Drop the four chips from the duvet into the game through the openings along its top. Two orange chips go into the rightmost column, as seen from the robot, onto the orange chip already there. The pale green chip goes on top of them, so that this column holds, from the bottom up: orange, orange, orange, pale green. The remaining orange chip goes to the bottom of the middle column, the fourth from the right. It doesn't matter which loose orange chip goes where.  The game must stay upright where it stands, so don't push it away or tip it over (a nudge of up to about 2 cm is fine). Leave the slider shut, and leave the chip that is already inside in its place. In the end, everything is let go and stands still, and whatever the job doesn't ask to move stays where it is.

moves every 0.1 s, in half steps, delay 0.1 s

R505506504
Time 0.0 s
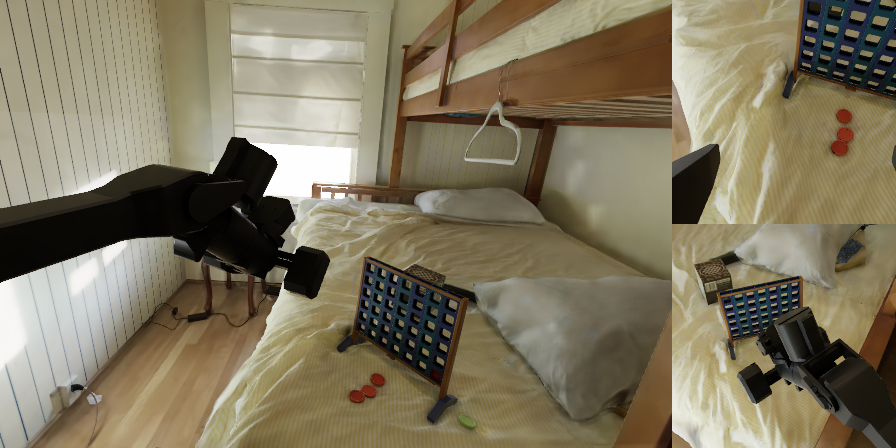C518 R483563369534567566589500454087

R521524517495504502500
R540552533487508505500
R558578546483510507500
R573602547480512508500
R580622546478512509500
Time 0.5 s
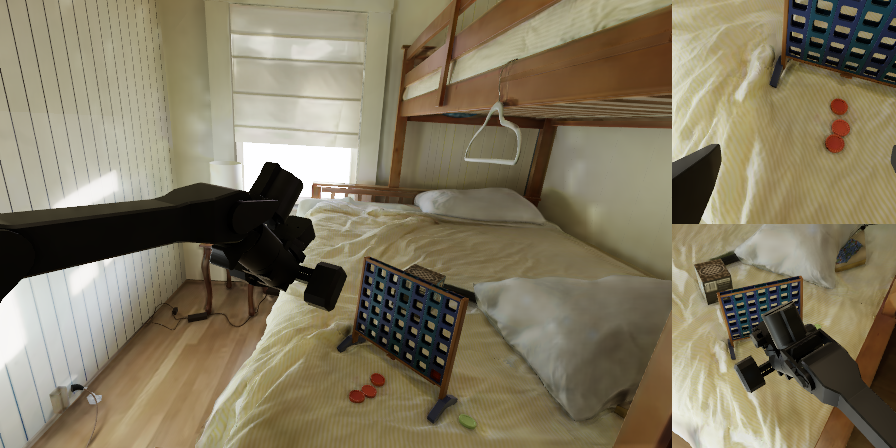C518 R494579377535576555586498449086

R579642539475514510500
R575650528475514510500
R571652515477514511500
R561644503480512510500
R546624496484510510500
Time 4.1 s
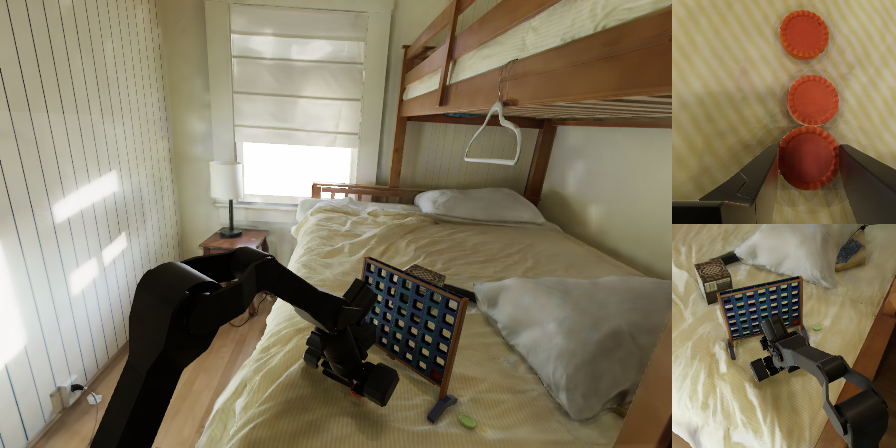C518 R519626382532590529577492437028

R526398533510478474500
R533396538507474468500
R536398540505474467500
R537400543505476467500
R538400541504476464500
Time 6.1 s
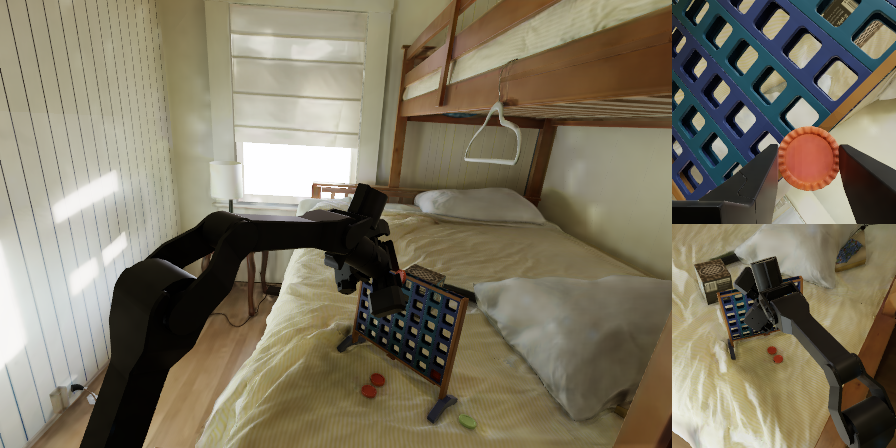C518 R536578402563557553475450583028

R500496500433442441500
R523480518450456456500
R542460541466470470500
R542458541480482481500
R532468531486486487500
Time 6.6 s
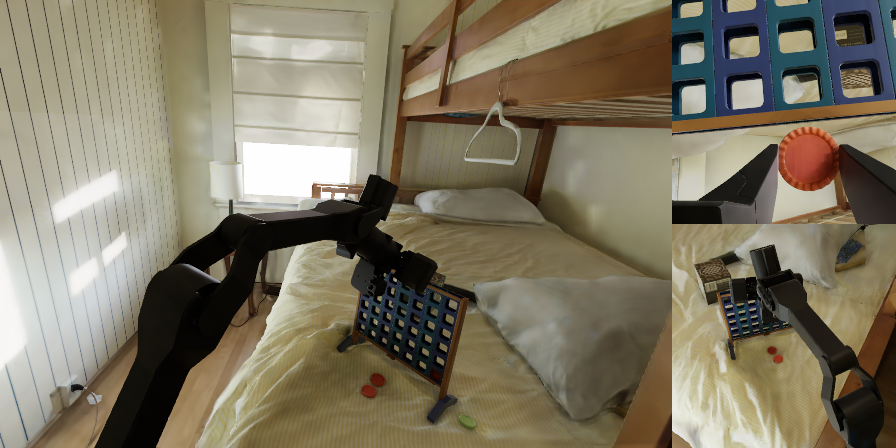C518 R541574407563556554437496578028

R514486516492492494500
R504496506
hold
hold
R499496502
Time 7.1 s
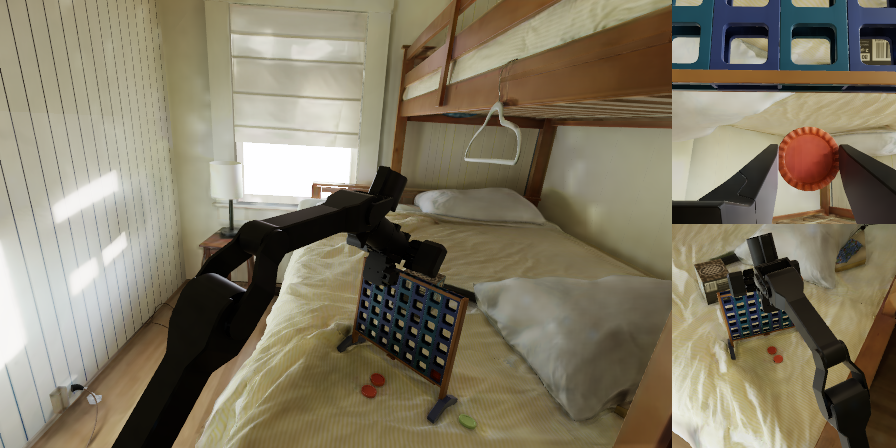C518 R545572410563557553434503575028

R497496501
hold
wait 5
R500506500
R498510499
R498514499
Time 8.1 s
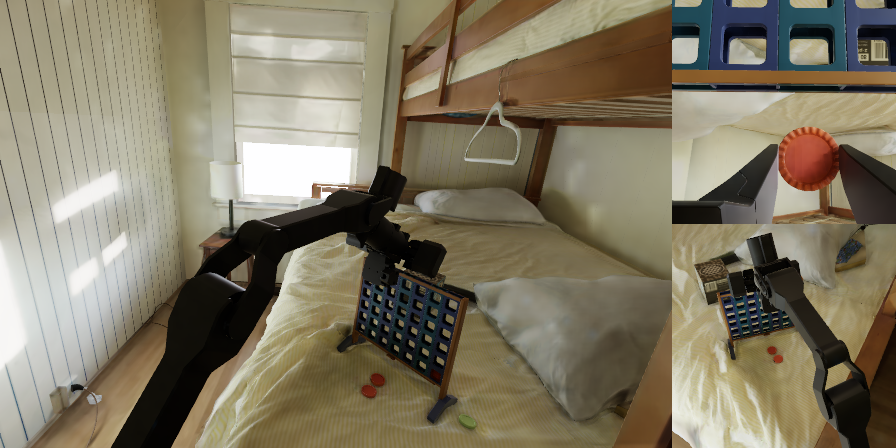C518 R544572410563557554434503575028

R498508499
R498504499
R497508501
R497508501502500501500
R497510501
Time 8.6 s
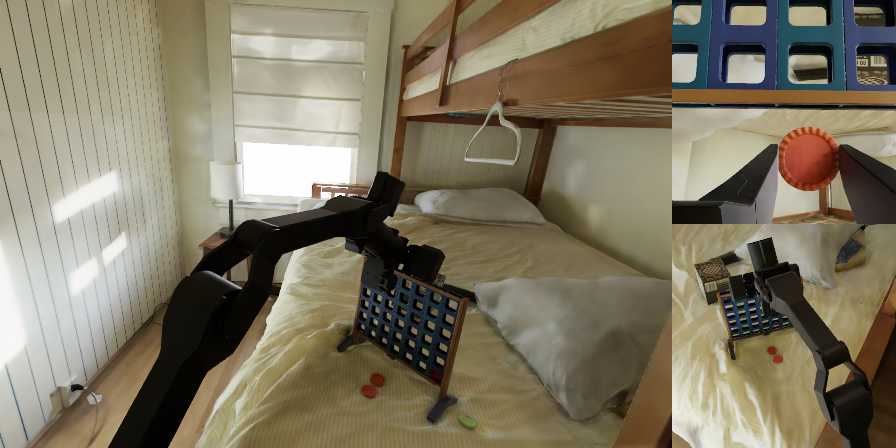C518 R544575409563557554433503575028

R498504499
R497506501
R500508500
R500508500
R500508500
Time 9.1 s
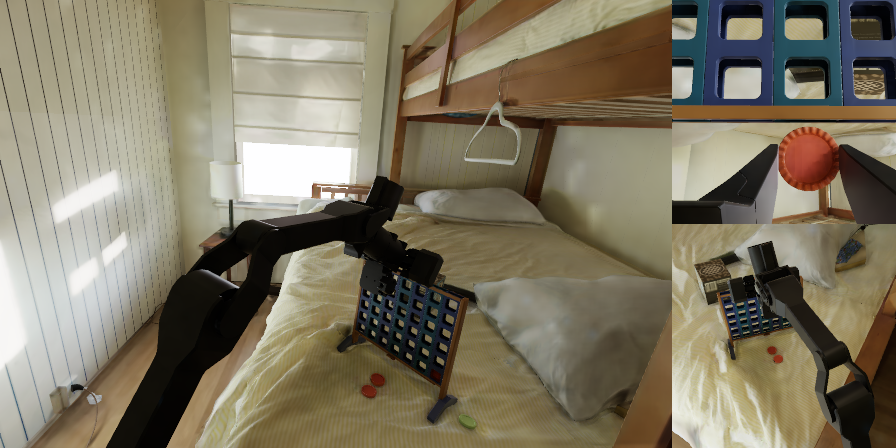C518 R543576409562557554433502574028

R500510500
R501508498
R500506500
hold
hold
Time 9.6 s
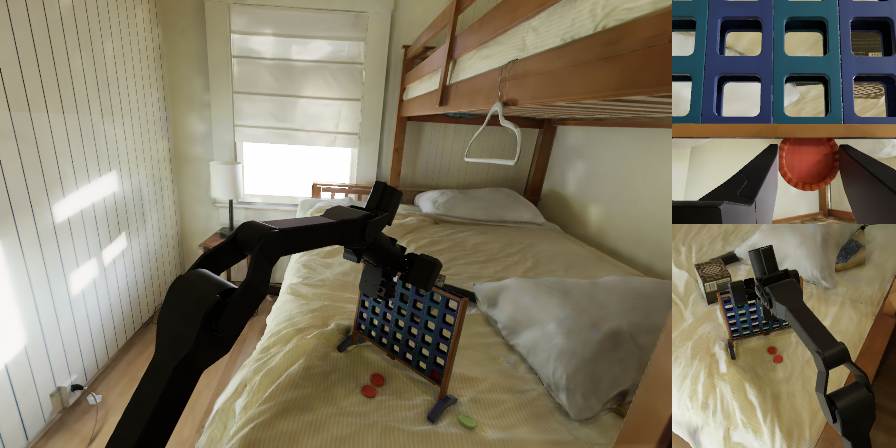C518 R543578409562556554433502574028

hold
hold
R500498500499498502519
R499498502500498500519
R500500500500500500512
R500502500
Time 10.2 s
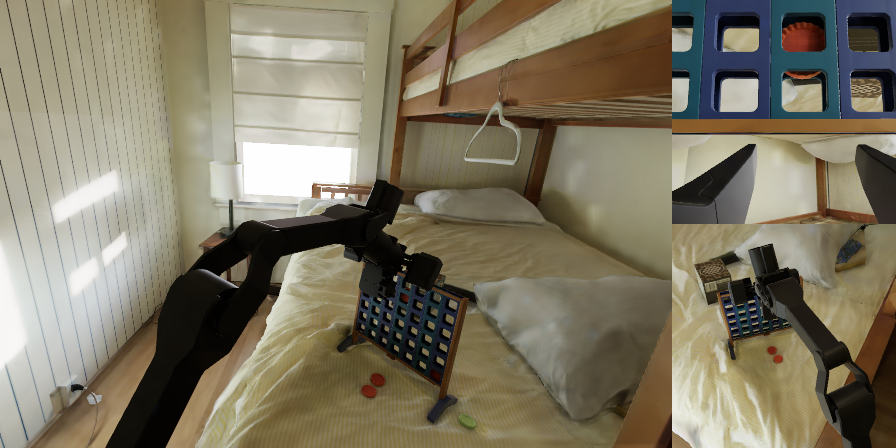C518 R543578409562556555433502574046

R489490490
R478480481
R457462461511508510500
R444450446520518519500
R461464465543538539500
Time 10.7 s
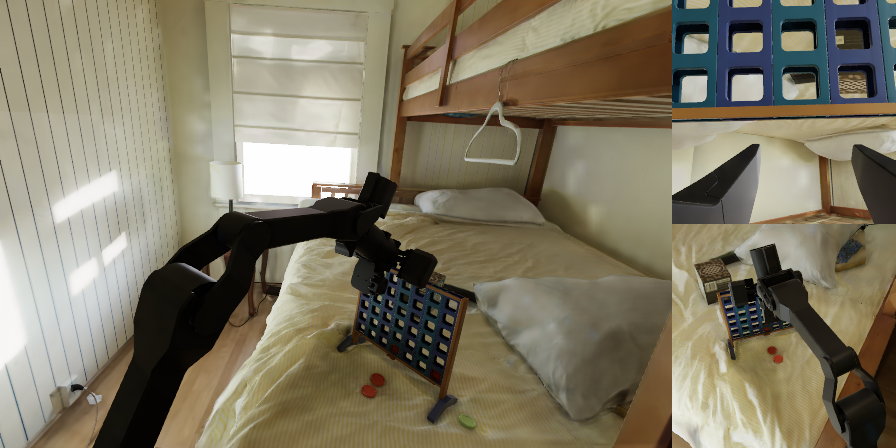C518 R536570403562557555438493578046

R487488489561554557500
R501504498570562566500
R500504500570560566500
R501500498569560563500
R498498499569560563500
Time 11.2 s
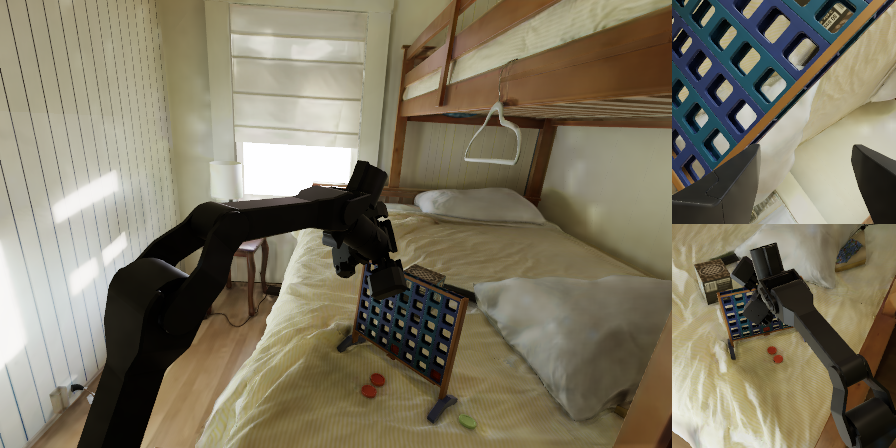C518 R534569402562558554502431572046

R500500500570560566500
R500498500571560564500
R500500500570560566500
R500502500570560566500
R499498502569560563500
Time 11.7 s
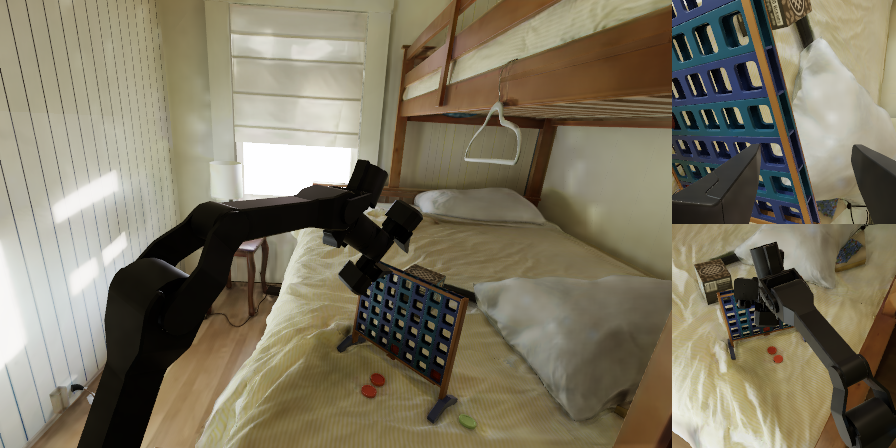C518 R535568401560559554568427504046

R498502499569560565500
R501500498541536538500
R501502498514512513500
hold
hold
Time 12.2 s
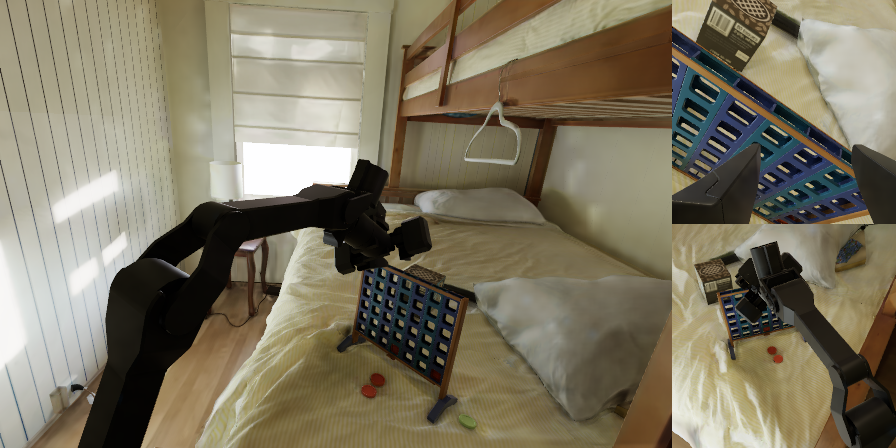C518 R535568401560559554580452464046

hold
R500520500499502506500
R500570496497506521500
R496634489494514539500
R487690476492522556500
R475712459491528564500
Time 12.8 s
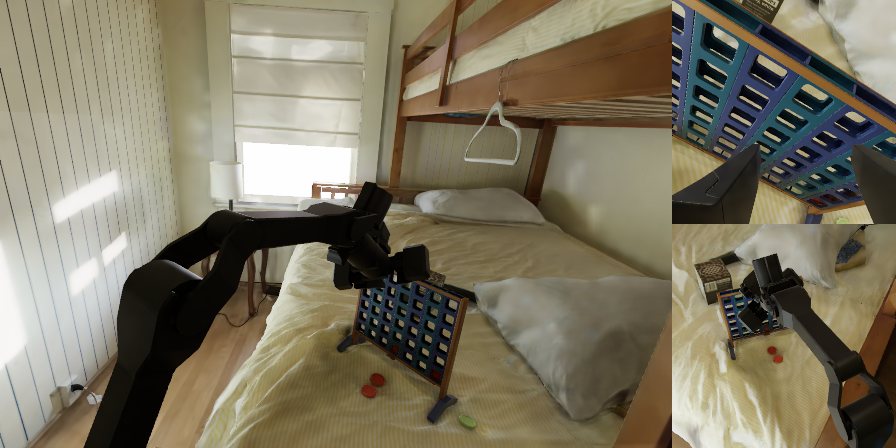C518 R534586399552570549585466459046

R463706444488532565500
R454682440489534559500
R456642445490530548500
R470586461492520530500
R487532485497508512500
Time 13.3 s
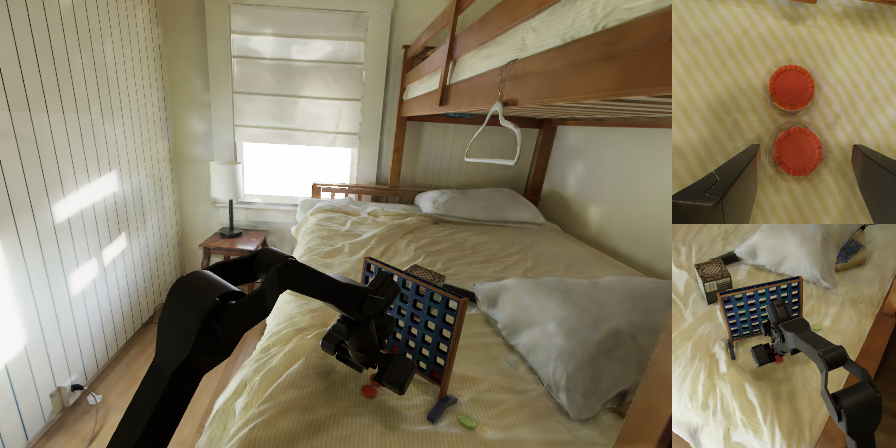C518 R523631384521593529577503436046

R496506498
hold
hold
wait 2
R503512504
R505522507
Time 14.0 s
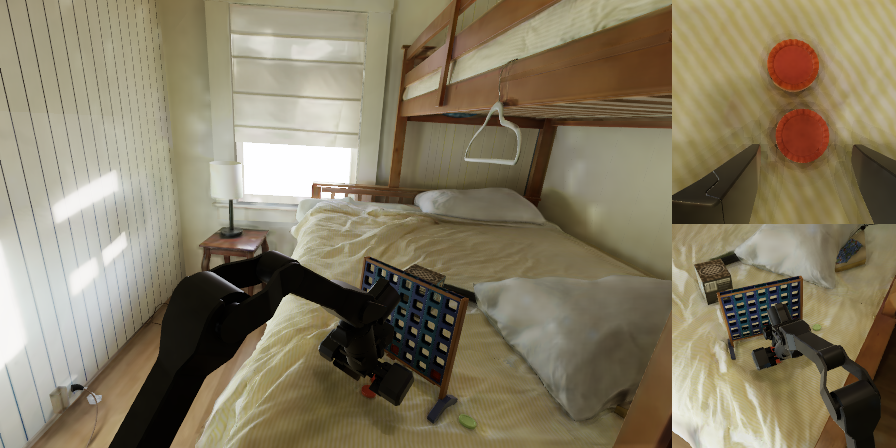C518 R523632384521593529576503436046

R504518506
R504512506
R504514506
R504512506
R500510504
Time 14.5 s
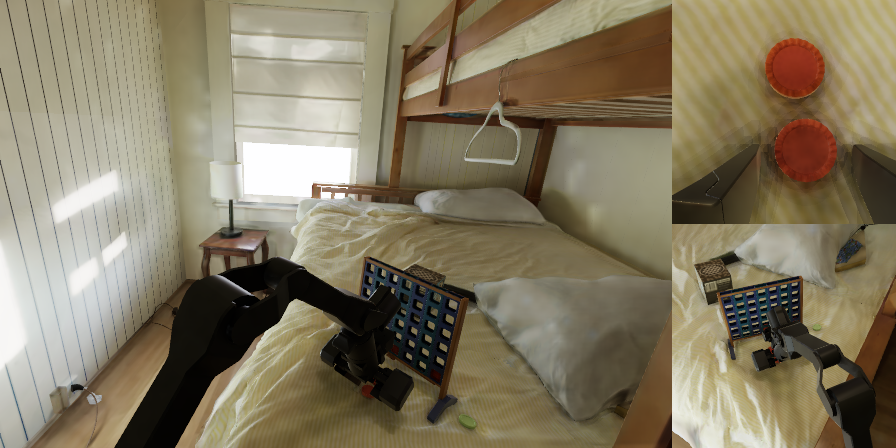C518 R524636385521593529577503436046

R502504501501500498487
R501500503501500498487
R500500500500500500486
R500500500500502500491
R499498502500500500493
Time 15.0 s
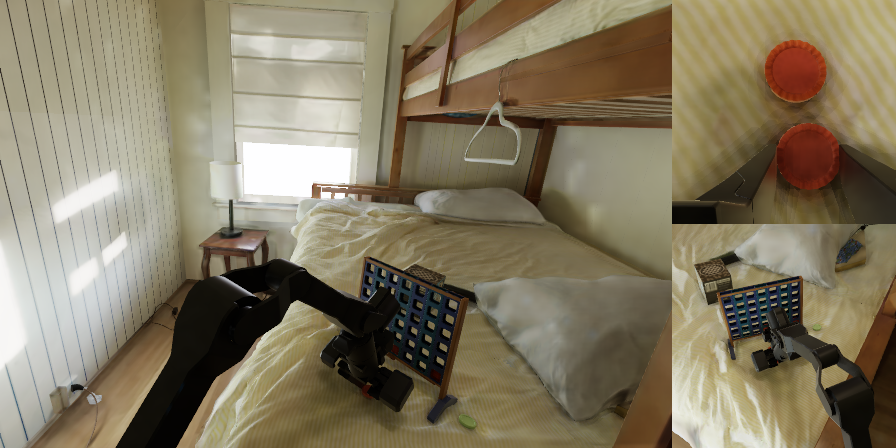C518 R524637386521593529577503436028

R500500500500500500495
R501484498500500500495
R500470496500500500495
R510440494504500495505
R520422492508502493500
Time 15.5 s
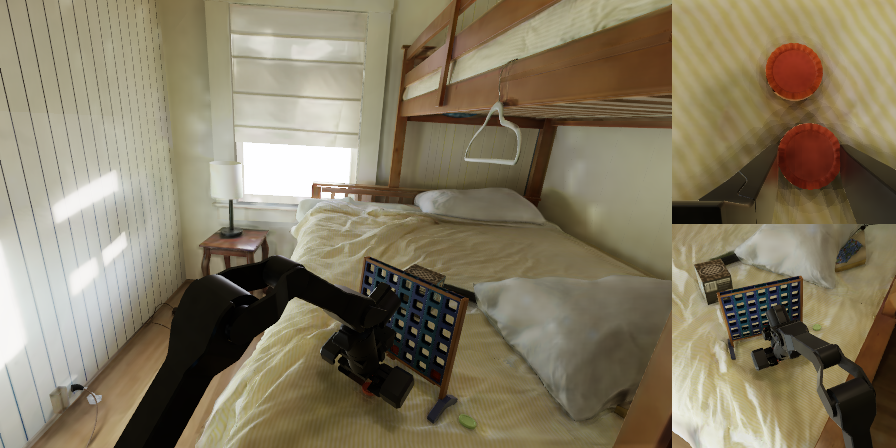C518 R524633385521593529576503435028

R537406489519514489500
R546402489526522488500
R553400488529526487500
R557402488530526488500
R558402491532526489500
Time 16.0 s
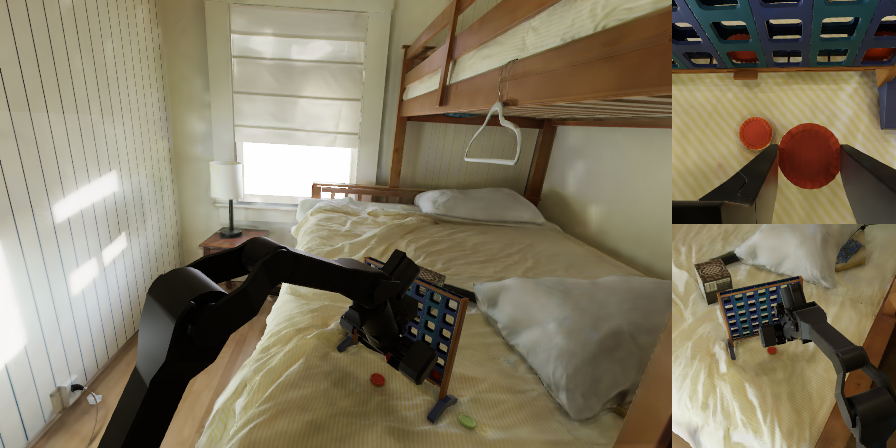C518 R537608382537583542565509425028

R560404491532526489500
R559402493532524489500
R555400496534522490500
R547404500536522491500
R538412505536520491500
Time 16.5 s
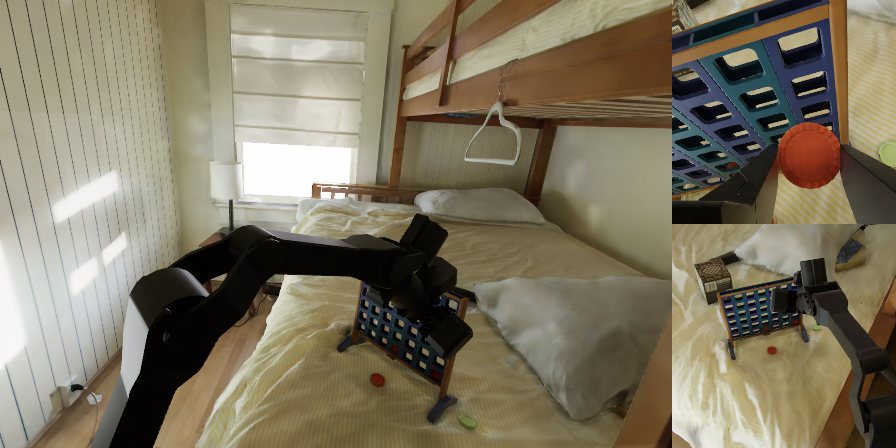C518 R551584381555565553549527417028

R520450505548536517500
R506482501559550544500
R500500500564556560500
R500500500563554558500
R500496500563554558500
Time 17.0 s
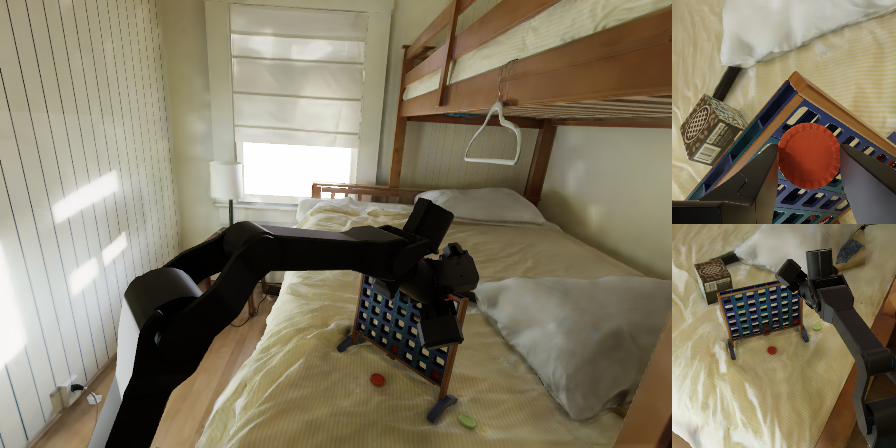C518 R554579382559558556498571429028

R498500499563554558500
R500498500565556558500
R500498500565556558500
R500498500563554558500
R500500500563554558500
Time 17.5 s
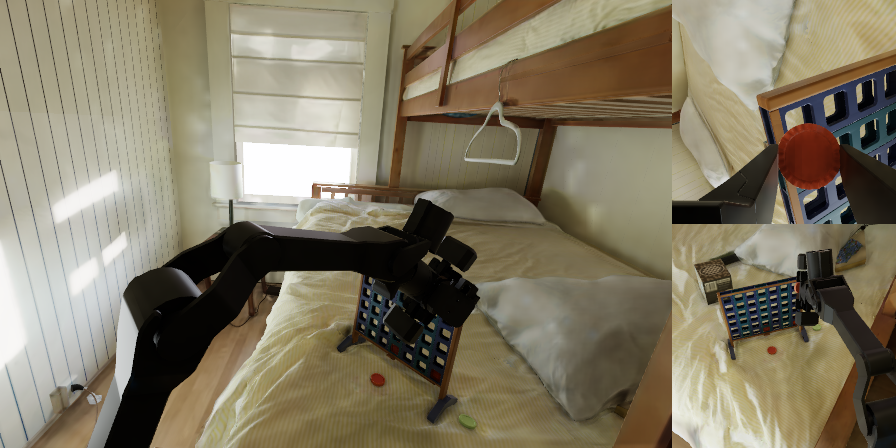C518 R554579382560557556441579484028

R500496500563556558500
R498498499565556558500
R501496498565556558500
R501500498565554558500
R522480519548542543500
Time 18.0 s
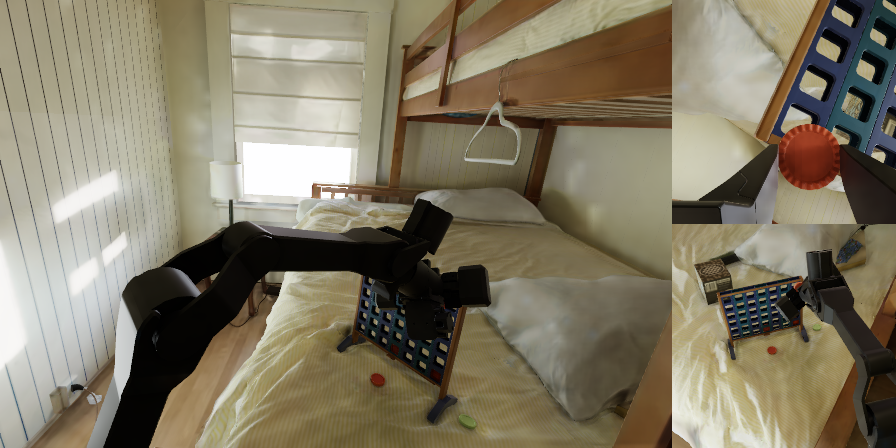C518 R553579382561557555423525559028

R541462540533530532500
R543458539520518519500
R534468530516512512500
R516488517508506506500
R506494505
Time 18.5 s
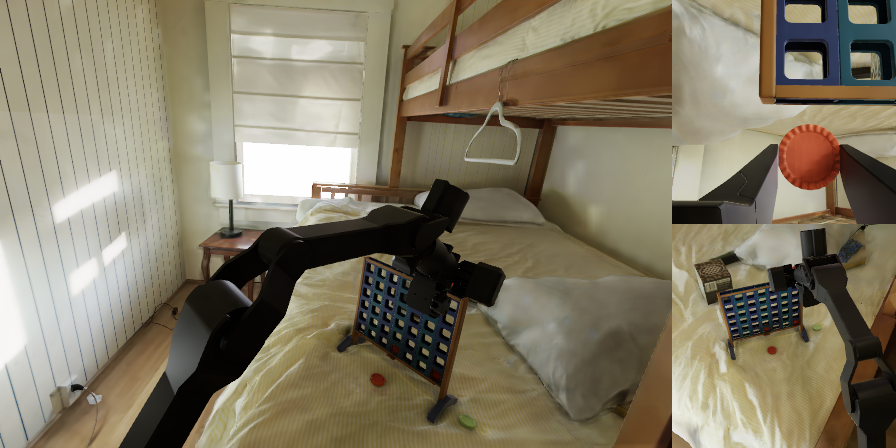C518 R561572390561557555432501574028

hold
hold
hold
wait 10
R499504497
R501512498498500499500
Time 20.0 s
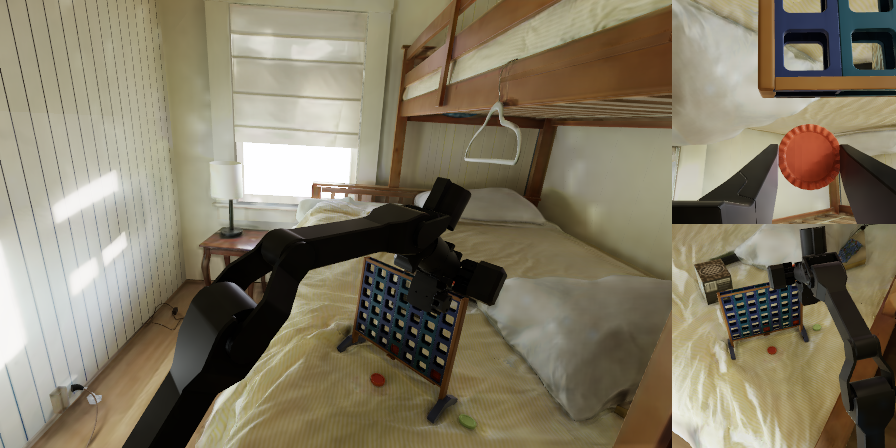C518 R561572390561557555433500574028

R500510500
R500510500498502499500
R499508497
R500508500
R500510500
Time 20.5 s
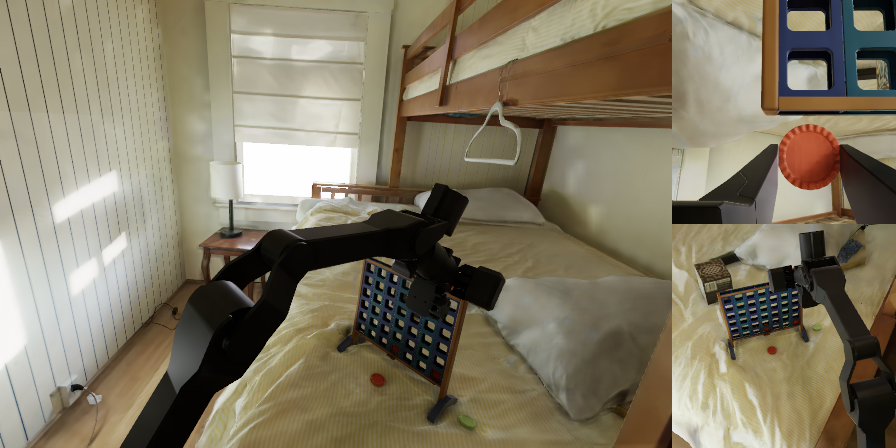C518 R562575390562557554434502575028

R500510500
R499510502
hold
R497504501
R498506499
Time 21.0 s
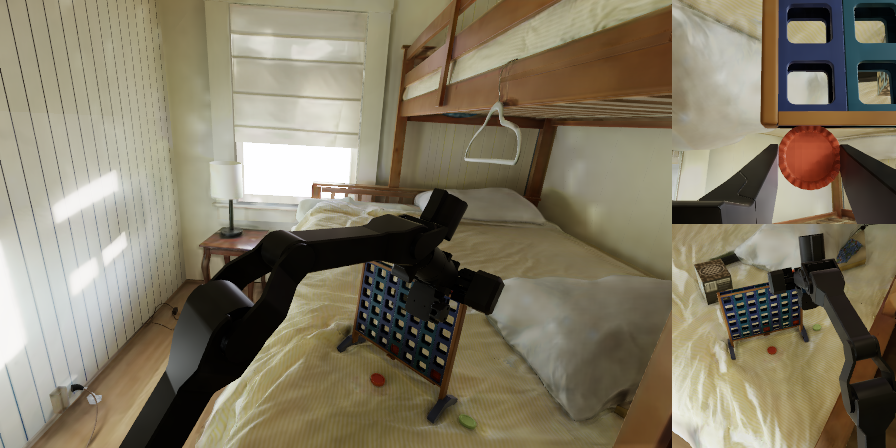C518 R562576390562557554434502575028

R498510499
R500508500
R500504500
hold
hold
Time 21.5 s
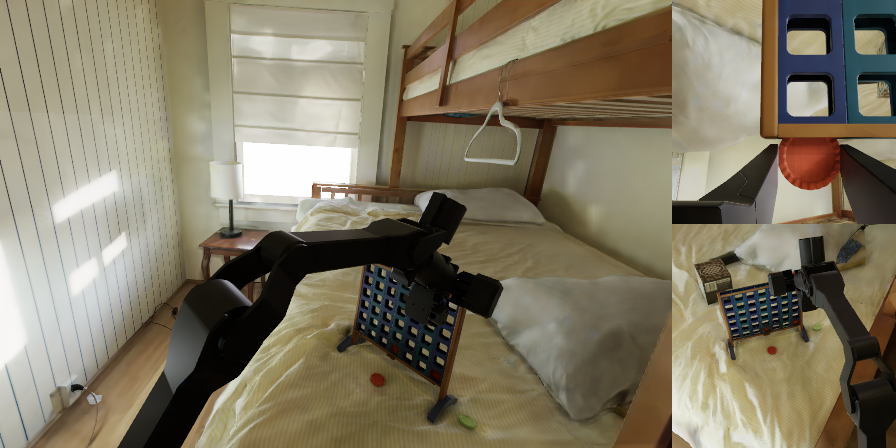C518 R561578390562557554434502575028

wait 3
R500500500498500499519
R502498501498500499519
R500498500500500500512
hold
R489492490
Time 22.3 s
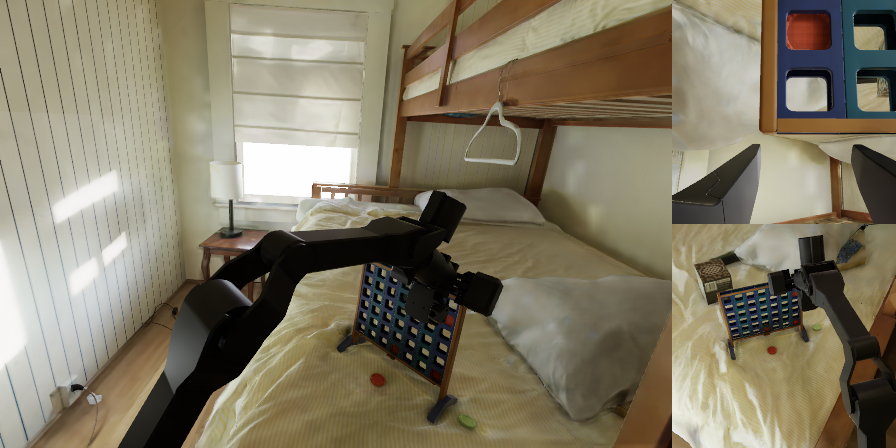C518 R561577390563557553434502575046

R479480479
R457462461489490490500
R443450448478482481500
R461466465455462460500
R487488489436446444500
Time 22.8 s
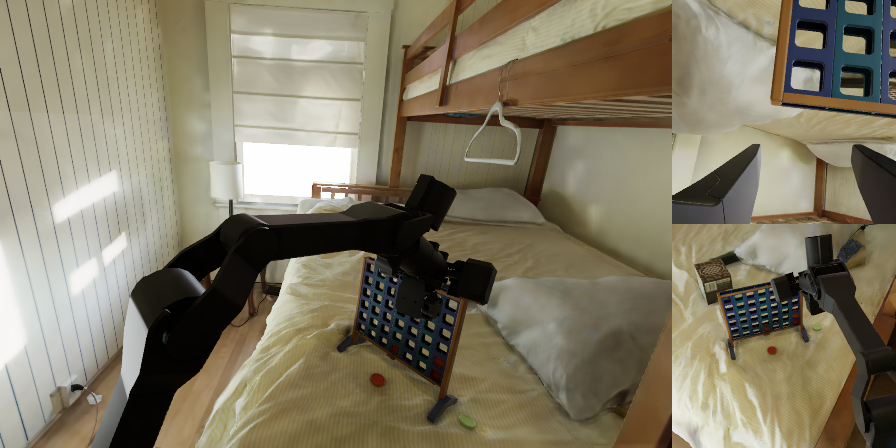C518 R552568382563556554426521564046

R500504500424438436500
R499502502426438437500
R500500500427438435500
R500500500427438435500
R500502500427438435500
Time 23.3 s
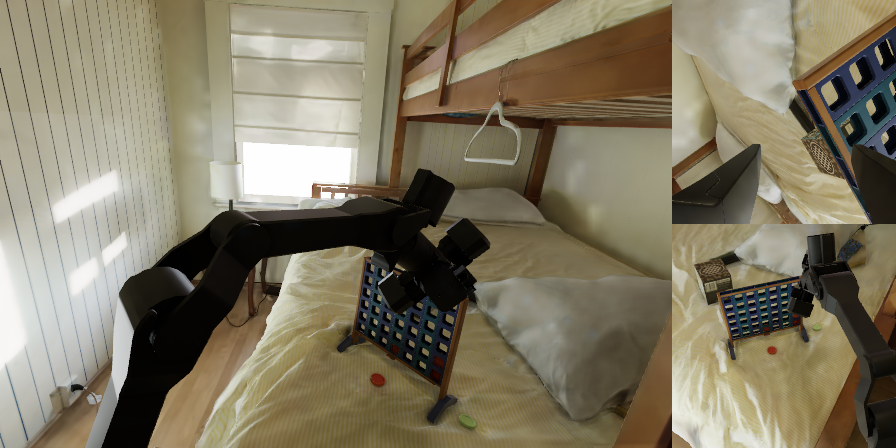C518 R553568381562556555436576494046

R501498498429438436500
R500500500427438435500
R499500502427438435500
R500498500427440435500
R500500500427438435500
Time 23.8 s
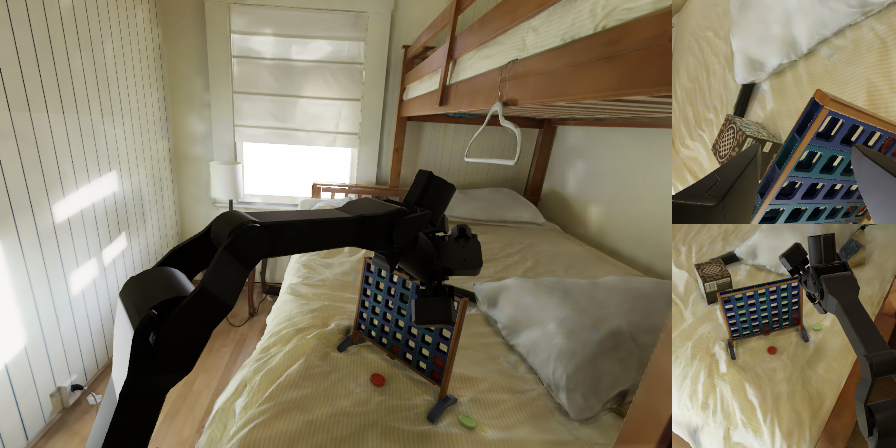C518 R553568381561557555512562423046

R500498500456464463500
R499500502486488489500
hold
hold
hold
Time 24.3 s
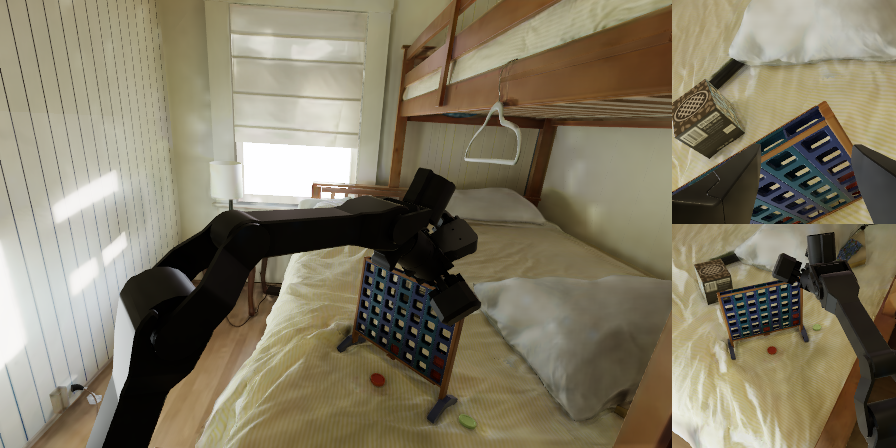C518 R553568381560558555534544417046

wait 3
R496518507496496500500
R489566522483486503500
R473630542465470507500
R455682551453458510500
R436708549450450511500
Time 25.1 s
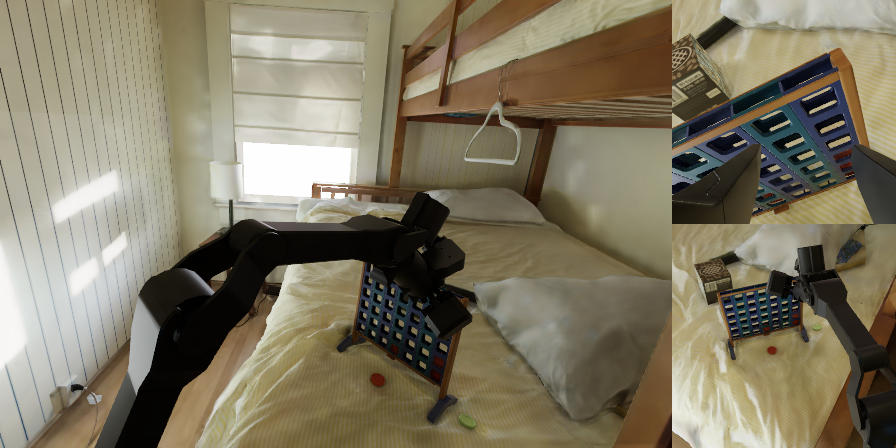C518 R549585386551568553544532416046

R422708537452446512500
R417688524456448512500
R426646511466456510500
R452590503479472506500
R480536499492488503500
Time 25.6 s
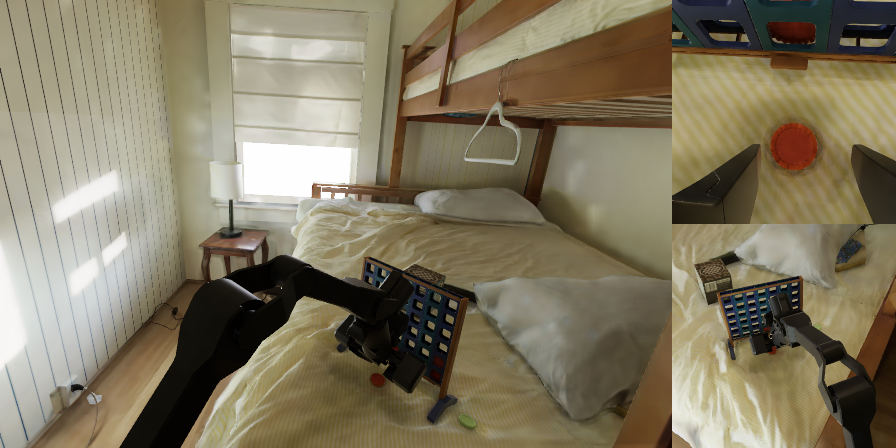C518 R529631392521590539576510436046

R497504501
hold
hold
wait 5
R502510505
R505522512
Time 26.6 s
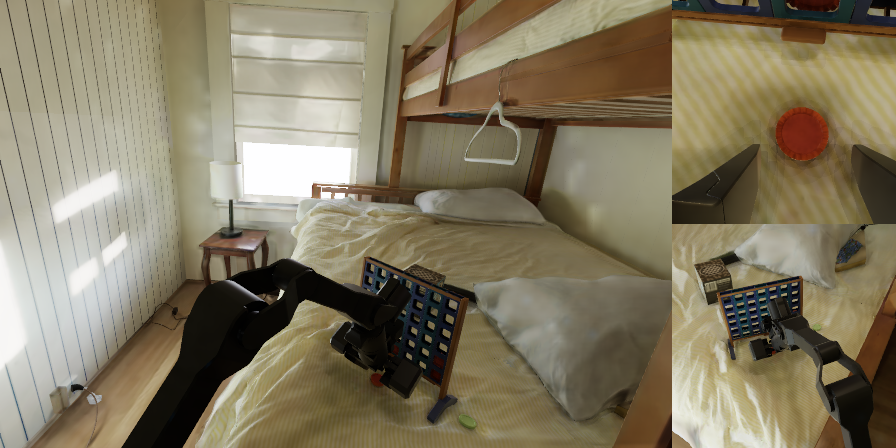C518 R529632393520590539577510437046

R506522510
R505518507
R505514509
R504512506
R502508505
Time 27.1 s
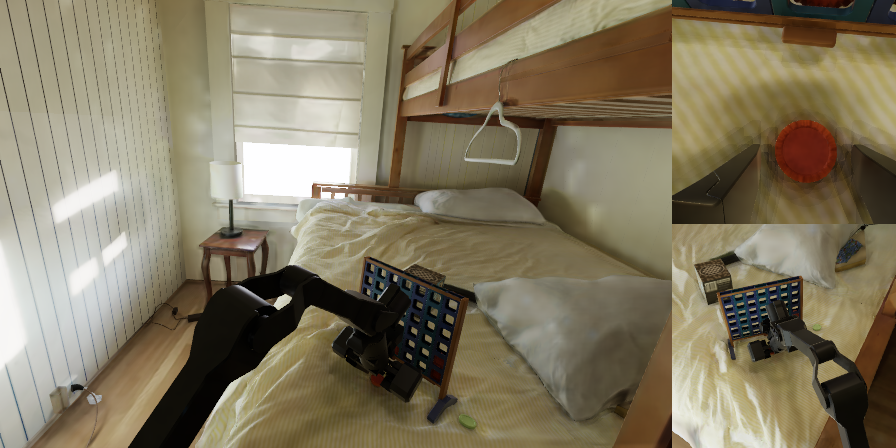C518 R530636395520590539577510437046

R502506501500502500487
R503504499500502500487
R501504498500500500486
R499504497500500500492
R498502499500500500493
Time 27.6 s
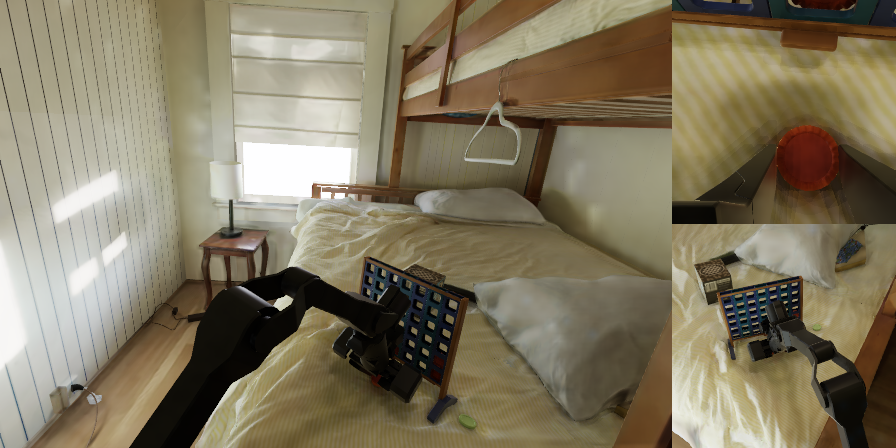C518 R530637395521589540577510437028

R500502500499500502495
R499486497497500501495
R498470495500500500495
R506442487504502495505
R516424481506502492500
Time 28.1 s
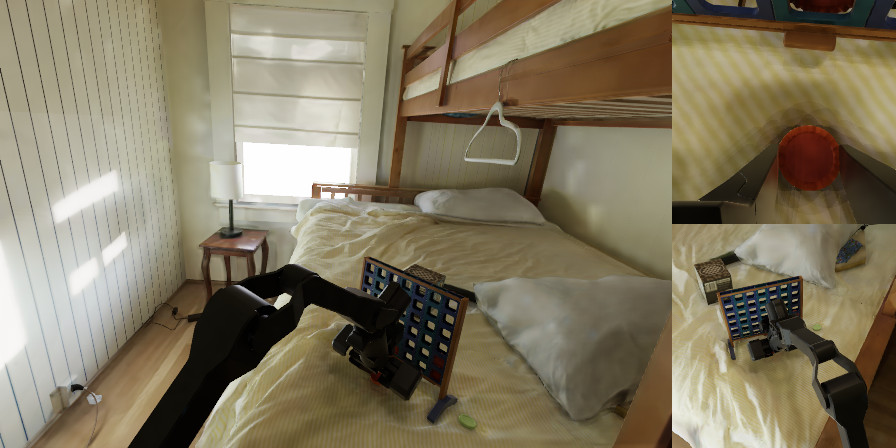C518 R530632394521589540576510436028

R526408475513516491500
R535402470520528490500
R541402471526532493500
R545402471527532491500
R544402473529532492500
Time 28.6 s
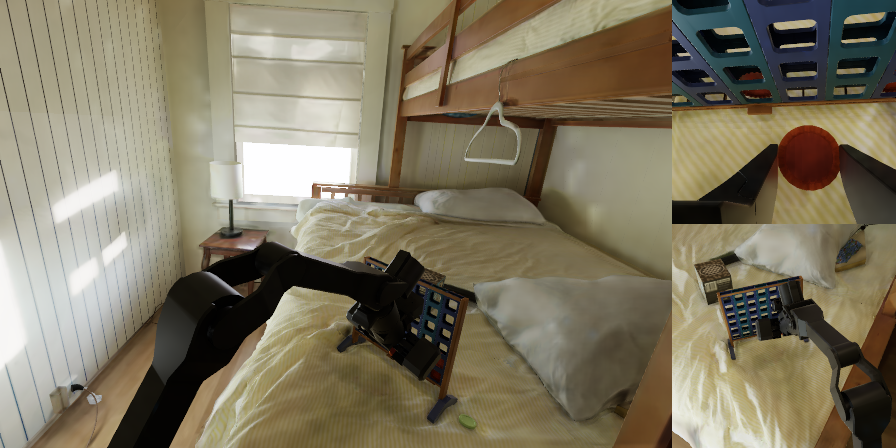C518 R540608387537580547563516424028

R547402472529530492500
R548400475530528493500
R547400476530528493500
R540404486532528493500
R532410493534526494500
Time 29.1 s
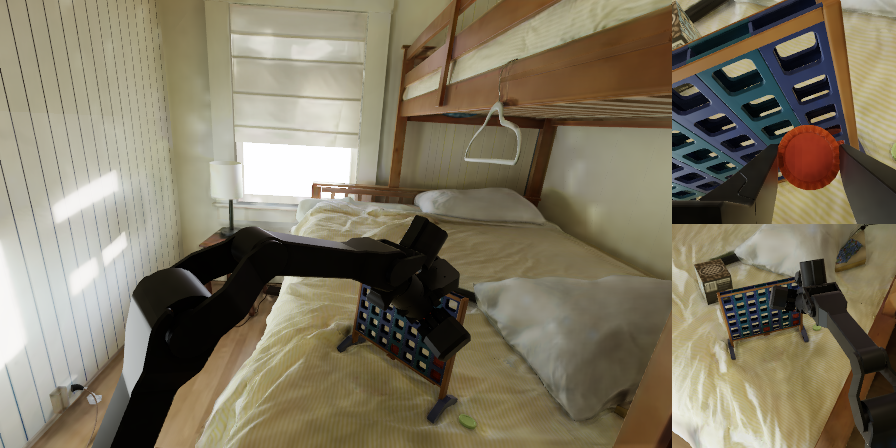C518 R551585382555564553543533416028

R517448497548542521500
R505480498565556550500
R500500500573562565500
R501500498573562565500
R502498501572560562500
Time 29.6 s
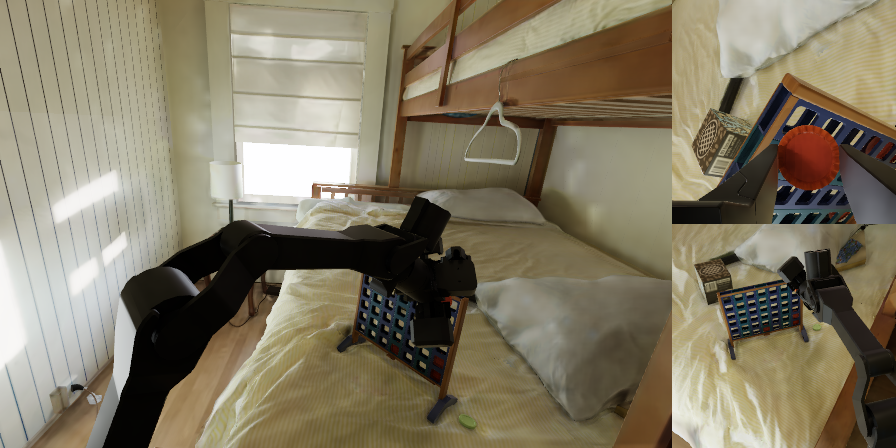C518 R553578382561557555484576438028

R500500500572560562500
R500500500572562562500
R500498500574562563500
R501498498574562563500
R500500500573560565500
